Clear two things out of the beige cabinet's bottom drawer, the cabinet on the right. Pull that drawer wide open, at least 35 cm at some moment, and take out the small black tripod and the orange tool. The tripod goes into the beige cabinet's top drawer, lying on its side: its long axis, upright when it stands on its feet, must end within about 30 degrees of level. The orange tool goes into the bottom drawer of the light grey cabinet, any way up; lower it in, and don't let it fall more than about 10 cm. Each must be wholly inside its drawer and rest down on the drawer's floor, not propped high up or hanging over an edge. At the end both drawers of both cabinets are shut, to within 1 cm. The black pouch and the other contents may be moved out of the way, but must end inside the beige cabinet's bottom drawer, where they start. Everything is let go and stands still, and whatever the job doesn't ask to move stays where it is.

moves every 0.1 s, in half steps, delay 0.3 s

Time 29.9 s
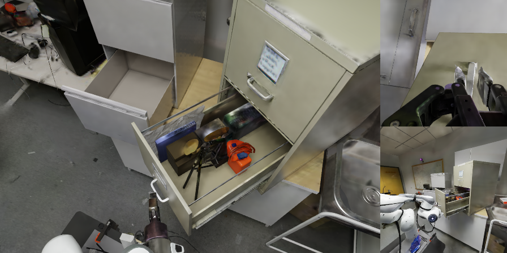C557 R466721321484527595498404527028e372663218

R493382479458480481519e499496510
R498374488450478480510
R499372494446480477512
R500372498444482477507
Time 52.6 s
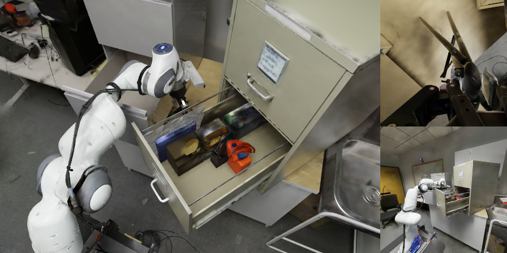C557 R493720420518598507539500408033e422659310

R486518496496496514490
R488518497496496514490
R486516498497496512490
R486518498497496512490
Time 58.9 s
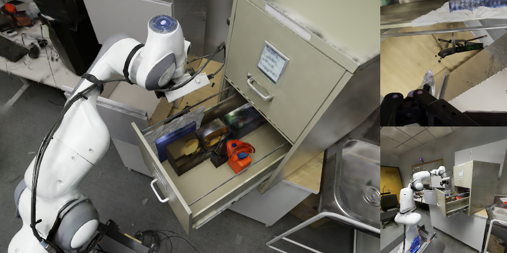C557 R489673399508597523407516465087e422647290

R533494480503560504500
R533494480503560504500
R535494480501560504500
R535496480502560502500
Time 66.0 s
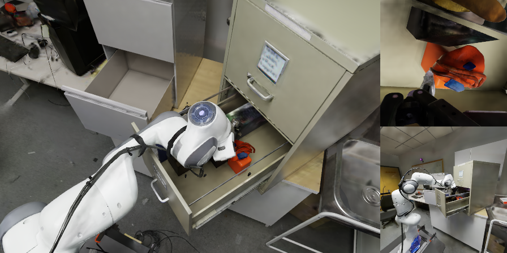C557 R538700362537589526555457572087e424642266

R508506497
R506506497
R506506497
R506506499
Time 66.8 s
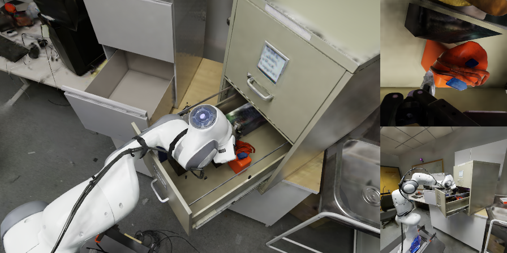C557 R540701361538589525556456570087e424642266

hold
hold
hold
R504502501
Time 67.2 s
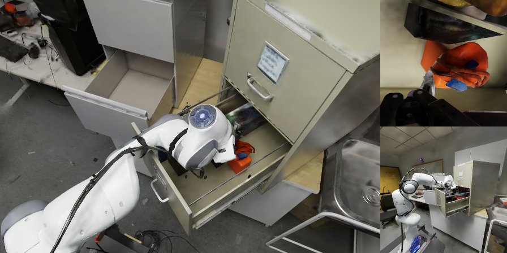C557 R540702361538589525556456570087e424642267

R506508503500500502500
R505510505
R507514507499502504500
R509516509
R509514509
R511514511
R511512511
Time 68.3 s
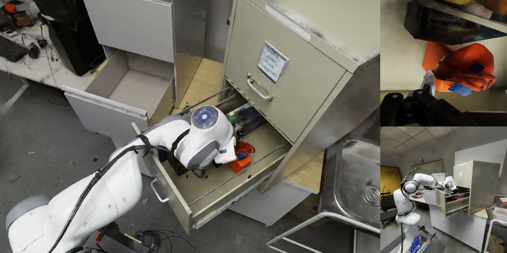C557 R542706362538590523558457570087e425643270

R513510510
R513510510
R513508510
R513510512
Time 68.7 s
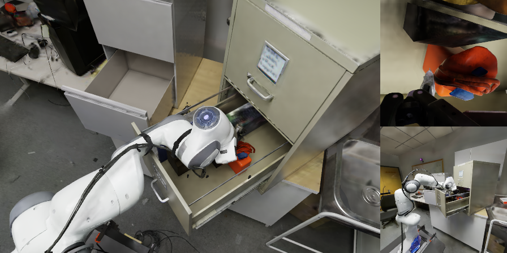C557 R542709362537590523559458569087e425643272

R513510512
R513510510
R513510510
R513510510
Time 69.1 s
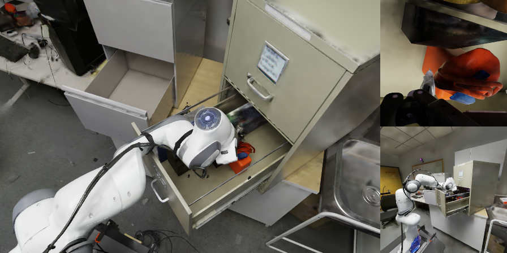C557 R543711363537590523560458568087e425644274

R513508510
R513510510
R513510510
R511510509
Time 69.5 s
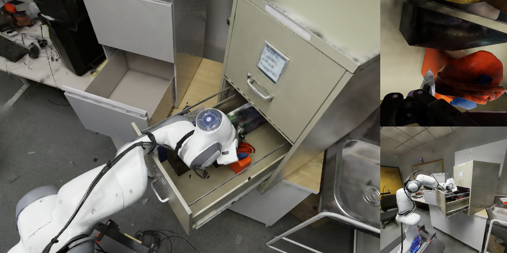C557 R544713364537590523560458568087e426644275

R511510509
R511510511
R511508509
R511510509
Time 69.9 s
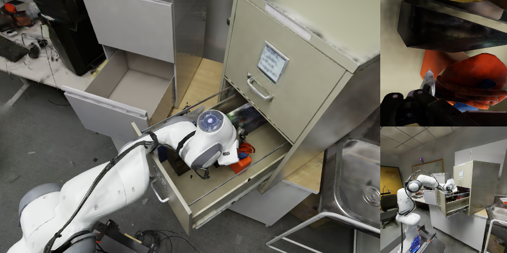C557 R545715364537590523560458568087e426644277

R511510509
R511508509
R509504509
R507500509
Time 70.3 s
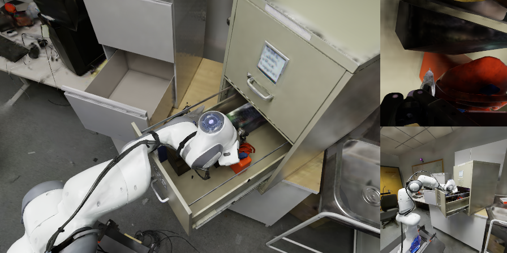C557 R546718365537590522560458568087e427645279

R505498509
R505496507
R505494505
R504496502
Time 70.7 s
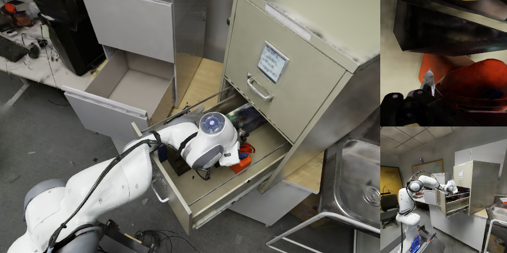C557 R547719365537590523560458568087e427645280

hold
hold
hold
hold
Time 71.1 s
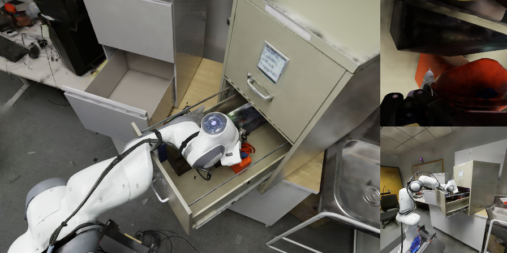C557 R548718366537590524558457569087e427646281

hold
hold
hold
hold
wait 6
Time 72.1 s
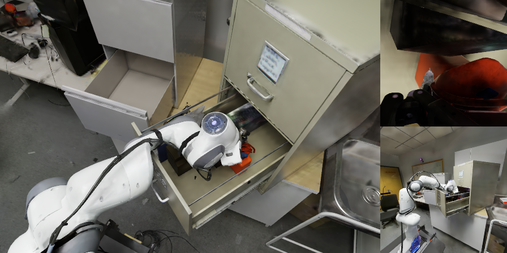C557 R548719366537590524559458569087e427646281

R500498500500502500460
R500498500500502500460
R500498500500502500460
R500498500502502500460
R500498500502502500460
R500498500502502500460
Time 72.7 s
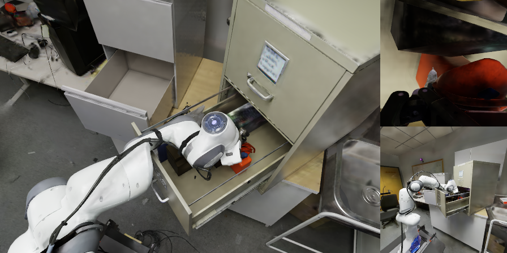C557 R547718366536590524559458569080e427646281

hold
hold
hold
hold
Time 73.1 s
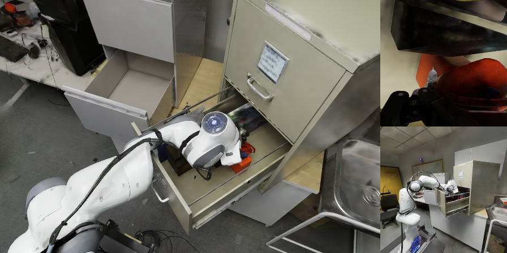C557 R547718366536590524559458569080e427646281

R498482498
R494464497
R487438492500498500490
R477414487498494498490
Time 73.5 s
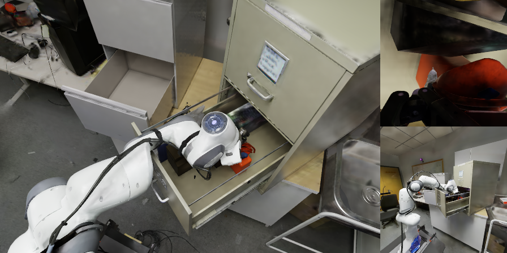C557 R547718366536590524559458569080e427646281

R468378486495488495490
R460354483493484491490
R453334486489478491490
R449324489487474488490
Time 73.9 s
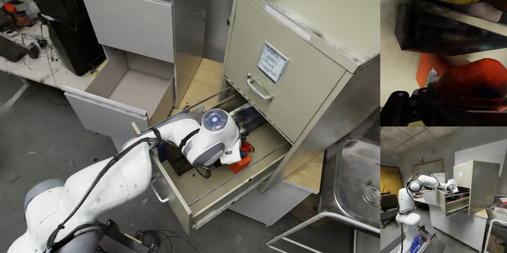C557 R545713365535591522560460570080e426645278

R446322499486468486490
R445324507482464484490
R441330519480462481490
R438336528478462481490
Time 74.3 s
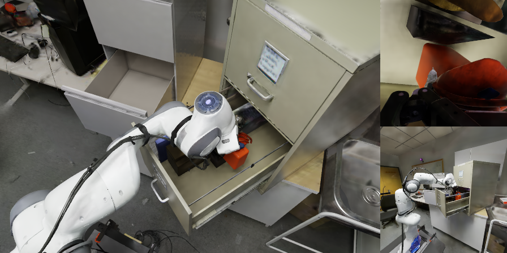C557 R539695364534592521553463576080e425643272

R432348542480462479490
R429356553480462479490
R425370565480462479490
R422380575480464479490
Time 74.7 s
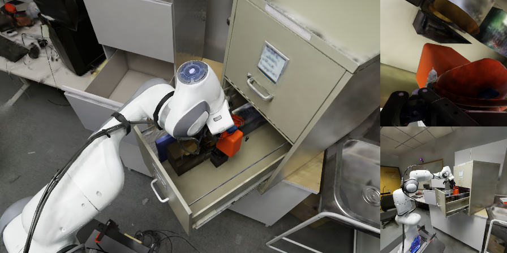C557 R528674367534592520538467586080e423643270

R432400576482468480490
R442418573486472482490
R451430570488474482490
R473446551490480485490
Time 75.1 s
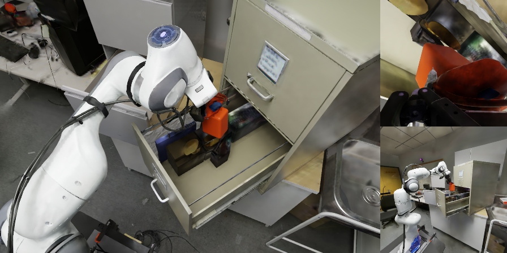C557 R510656377533592521519472594080e421643275

R471452553492478487490
R462456558493476489490
R451456566495474489490
R463460556497478490490
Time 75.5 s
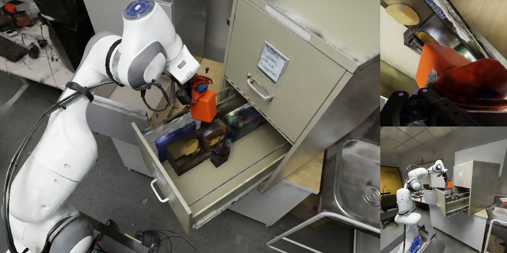C557 R502651384535592520510475596080e421644282

R460470559495478491490
R458480563495476493490
R451484570495474493490
R466484560497480492490
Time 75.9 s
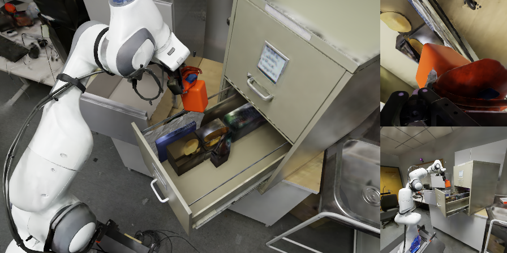C557 R494648391534592521500478598080e420646288

R466492560497478492490
R466500562497478494490
R457508567495474495490
R469502555497478496490
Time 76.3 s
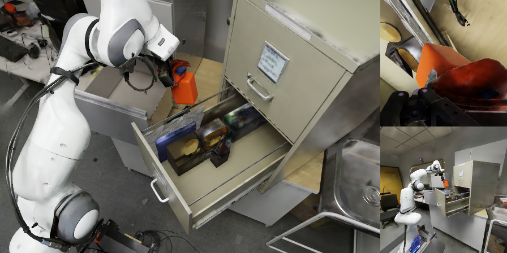C557 R485649399531593521491480598080e420649294

R469508557497478496490
R468514558497478496490
R462522564496474498490
R473514553499478496490
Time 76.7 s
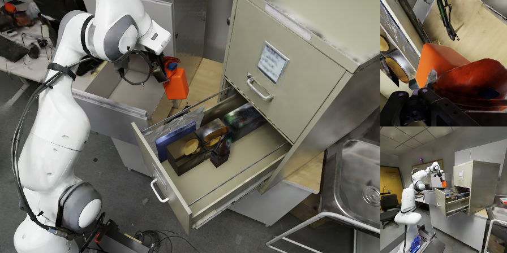C557 R478653407527594521482483597080e419651299

R471520555499478496490
R469522555500478498490
R462528560500476498490
R473518551502478498490
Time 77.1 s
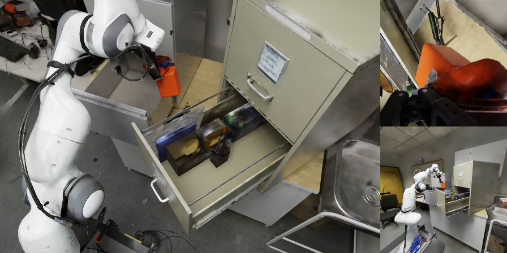C557 R470660415524595520473486595080e418655304

R473520557502478498490
R470524561504476499490
R465530566504474499490
R475522557504478497490
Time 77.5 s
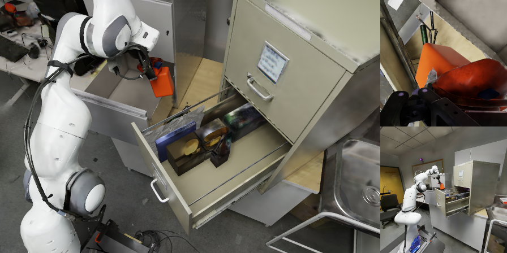C557 R462666421519596519465488593080e418657308

R472526559504478499490
R470530559504476499490
R464534564506474501490
R475524555506478499490
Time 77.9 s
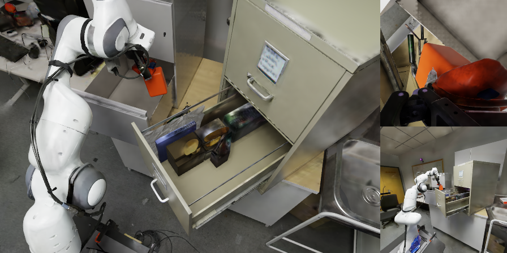C557 R455673427515597519457489590080e417659311

R473530555506478501490
R473534555506476501490
R466542558506474503490
R478532550506478501490
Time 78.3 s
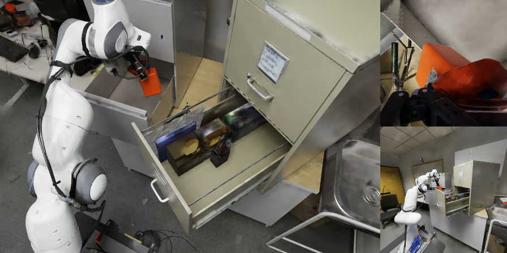C557 R448681433511598518449490585080e416662314

R478540548506478503490
R478546548506478503490
R472554549503476504490
R481542540504480502490
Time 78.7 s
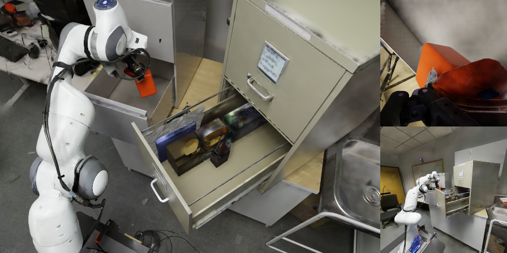C557 R442688438507598518442489581080e415664317

R481548538503478504490
R483552538505478505490
R481562540505476507490
R488548533505480505490
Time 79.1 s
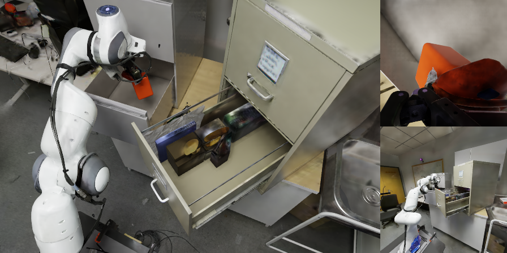C557 R437697443502599516436489576080e415667320

R488554531503480506490
R488558529503478506490
R484566530503476508490
R493548527505482507490
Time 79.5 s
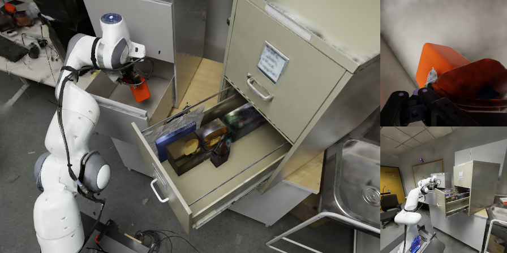C557 R432708446498599514429488570080e414670322

R495548526505484507490
R497542522507486505490
R497540520507486505490
R498534518505488505490
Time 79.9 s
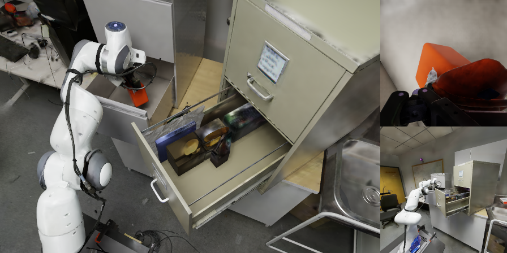C557 R428720449493599511424487563080e414673325

R500528514505490505490
R504520515508492503490e515496496
R508514513508492503490
R511510511508494501490
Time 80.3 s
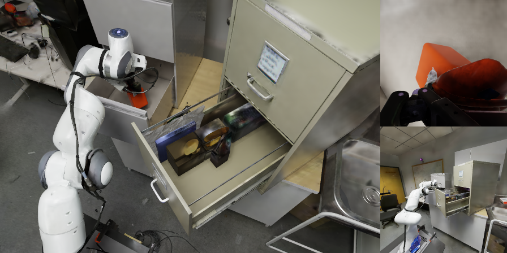C557 R426727450491599510421487560080e414674326

R517506508506494499490
R517502508506494497490
R517502508507494495490
R517504508507496495490
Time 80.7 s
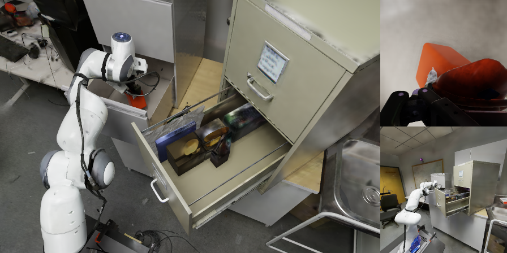C557 R425731451487599510421484559080e415674326

R517500508507496495490
R517496506507496495490
R517492506507496495490
R517488506507496495490
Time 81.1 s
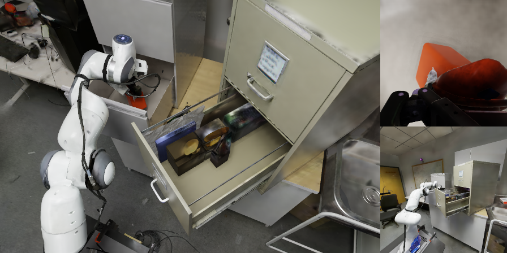C557 R425733451487599510421484559080e415674326

R517486506507496495490
R517486506507496495490
R516486504506496497490
R510488499
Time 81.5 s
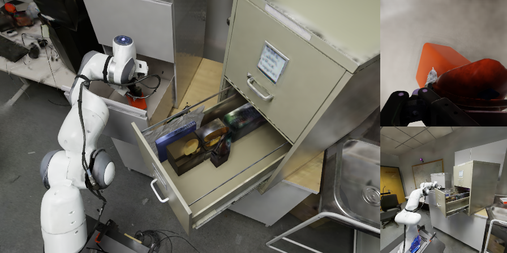C557 R425734452487599510420484558080e415674326

R505490495
R501494492
R497498494
R496502498
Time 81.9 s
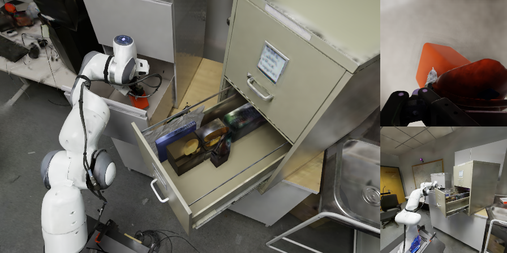C557 R427733453489599513419483557080e416674325

hold
hold
hold
hold
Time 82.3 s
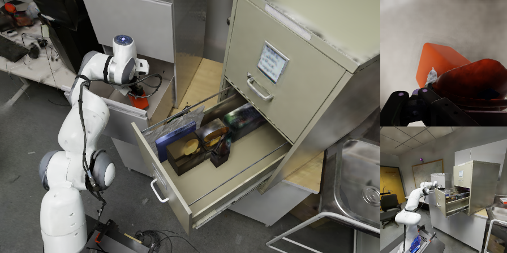C557 R427732452488598513419483556080e416673324

hold
R502504502
R502510502
R502516502
R500520502
R500522500
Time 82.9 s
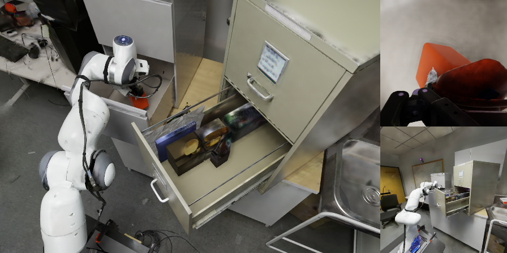C557 R427733452488598513419483556080e416673324

R500522500
R498522500
R498520500
R496520499
